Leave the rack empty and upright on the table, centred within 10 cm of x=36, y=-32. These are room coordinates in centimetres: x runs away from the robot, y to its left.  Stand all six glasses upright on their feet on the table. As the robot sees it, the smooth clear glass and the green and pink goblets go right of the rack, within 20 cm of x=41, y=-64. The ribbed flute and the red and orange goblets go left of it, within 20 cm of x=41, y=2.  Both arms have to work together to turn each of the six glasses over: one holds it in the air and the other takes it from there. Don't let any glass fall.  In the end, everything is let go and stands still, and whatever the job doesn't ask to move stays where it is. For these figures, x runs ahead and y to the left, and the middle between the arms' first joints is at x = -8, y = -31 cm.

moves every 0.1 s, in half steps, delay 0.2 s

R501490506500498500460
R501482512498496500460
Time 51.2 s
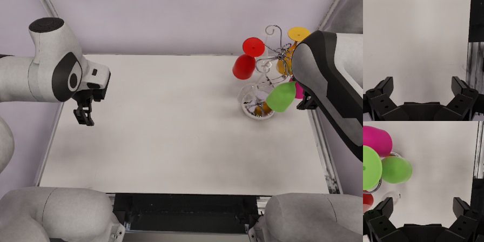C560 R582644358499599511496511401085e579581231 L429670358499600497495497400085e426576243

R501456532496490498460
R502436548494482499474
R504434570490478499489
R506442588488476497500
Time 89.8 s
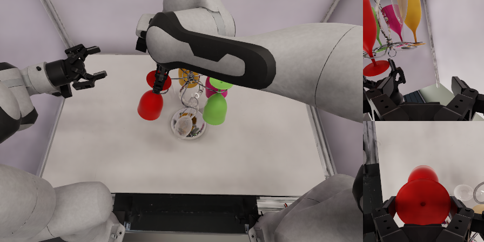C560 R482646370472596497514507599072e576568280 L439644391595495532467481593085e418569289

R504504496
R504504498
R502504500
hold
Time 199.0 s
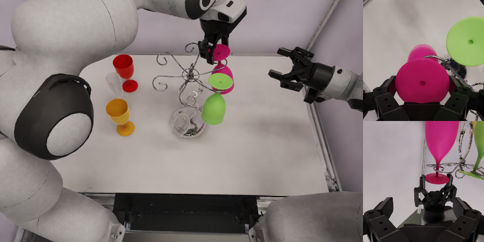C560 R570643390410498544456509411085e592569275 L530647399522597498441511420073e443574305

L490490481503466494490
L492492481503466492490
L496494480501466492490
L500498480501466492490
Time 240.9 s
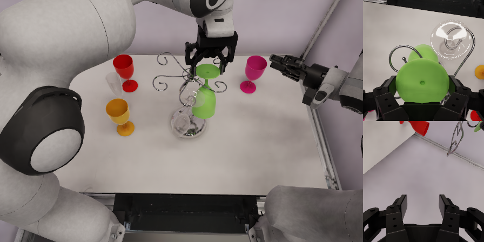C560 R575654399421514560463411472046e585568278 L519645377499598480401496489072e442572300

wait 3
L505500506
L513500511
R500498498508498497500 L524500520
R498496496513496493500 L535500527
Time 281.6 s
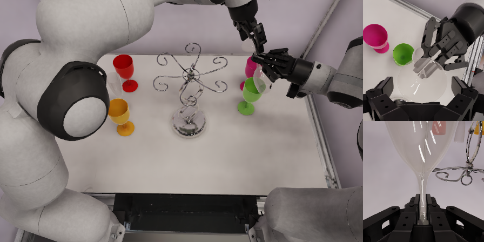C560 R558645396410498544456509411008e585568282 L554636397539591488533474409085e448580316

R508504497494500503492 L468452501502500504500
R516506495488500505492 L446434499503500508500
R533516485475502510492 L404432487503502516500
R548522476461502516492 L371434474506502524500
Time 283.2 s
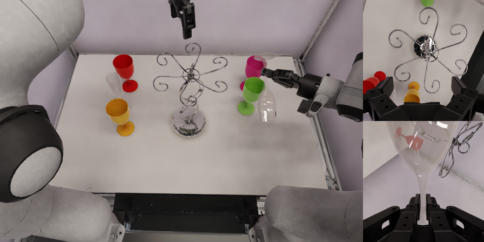C560 R568657390415512551468411468008e584568277 L499612389504600499535498406085e436569289

R492528461419524536492 L472512476501504506500
R492528461419526536492 L474510478501504506500
R494528458419526536492 L476506480
R494528458421528535492 L476504480
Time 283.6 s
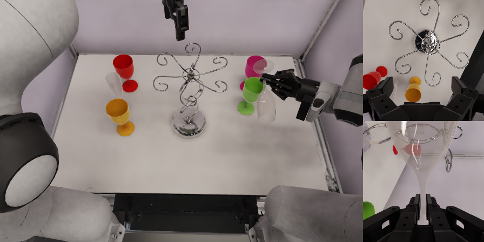C560 R568661387418519553486402513008e583568273 L495612388502600500535499406085e435569286

R494530458421528535492 L478504482
R494532458421528533492 L483502486
R494548460421530535492 L489502491
R495562462421530535492 L498500496
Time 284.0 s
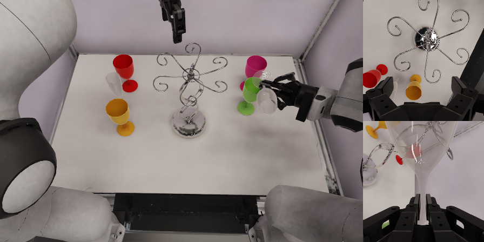C560 R568666383420526554509416553008e581568269 L493613386500600500533500406085e435569284

R495592468425532535492
R495616472425532535492 L507502505
R496642482429534533492 L507502507
R497662492431534534492 L507502507
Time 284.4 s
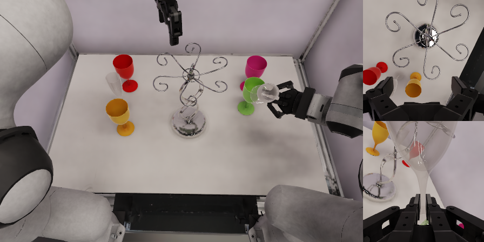C560 R568674379423533554532447578008e581568269 L491613384499600500533501406085e435568281

R496670498437532532492 L507500507
R496674502440530530492 L507502507
R497660508456522520492 L507502505
R495646514469514513492 L505502506
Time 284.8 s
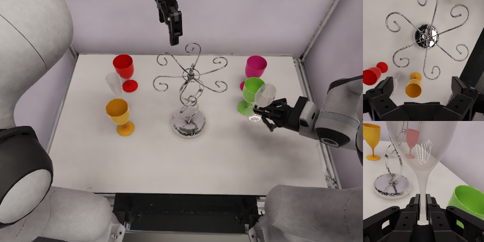C560 R568693375426538555552482583008e585569283 L492613384499600501533501406085e435568281

R495616516482506506492 L505502506
R493590515492502503492 L502500504
R491558513 L502498504
R491534511 L502496502
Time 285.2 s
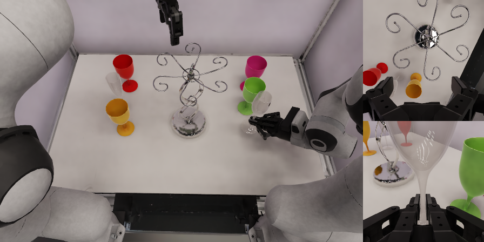C560 R568711375427542554559500581008e591574303 L492613385499600501533501406085e435568281

R491518509 L502494502
R491510507 L502494502
R488510505 L502496500
R488510503
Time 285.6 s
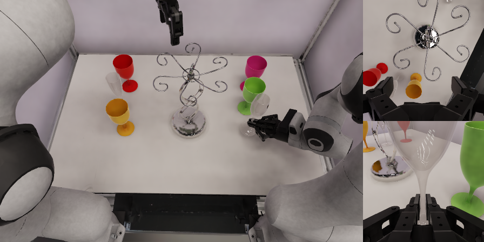C560 R569716376426542553559502581008e593577310 L492613385499600500533501406085e435569282

R488510501
R492510497
R496510496
R498506498
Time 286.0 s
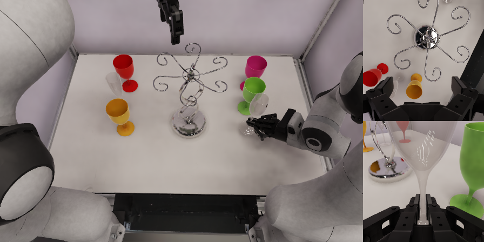C560 R568716377427542554559500580008e593577311 L492613385500600501533501406085e435569282

hold
hold
hold
R502496502
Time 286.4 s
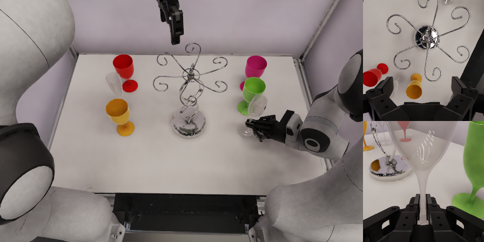C560 R567717376427542554559500580008e593578312 L492613385500600501533501406085e435569282

R502496502
R502496502
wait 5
R502502500
R502506500
R502514500
R502520500
R502522500
R502528500
R502532500
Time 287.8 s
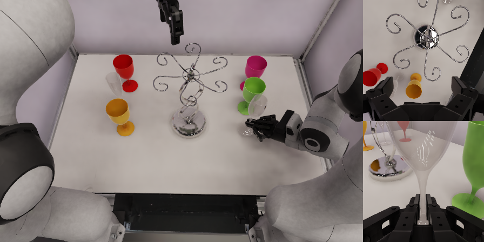C560 R567718377427542554559500580008e593578312 L492613385499600500533500406085e435569282

R502532500
R502530502
R502528502
R502524502
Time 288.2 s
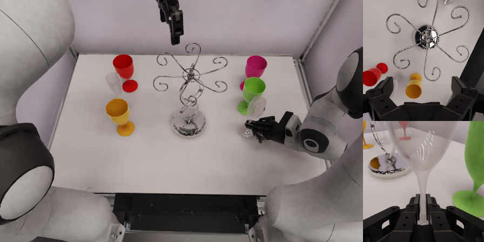C560 R567720376427542554559500581008e593579314 L492613385499600500533500406085e435569282

R502518502
R502514502
R502512502
R502510502
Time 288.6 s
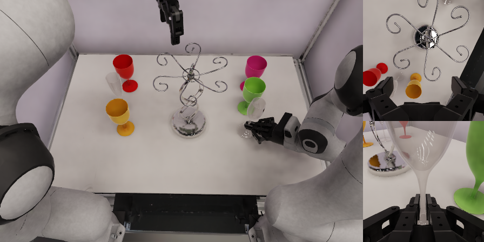C560 R567722376427542554559500581008e594581317 L492613385499600500533500406085e435569282

R502510502
R502510500
R502508500
R502506500
R504508498
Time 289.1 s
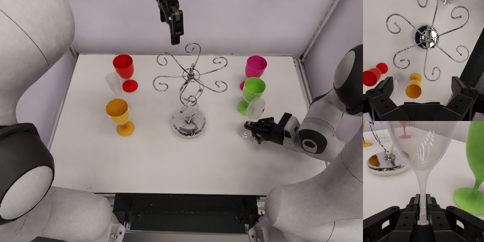C560 R567722377427542554559500581008e594581317 L492613385499600500533500406085e435569282

R504508498
R504508498
R504506498500500498539
R504506498500500498539
R504506498498500498539
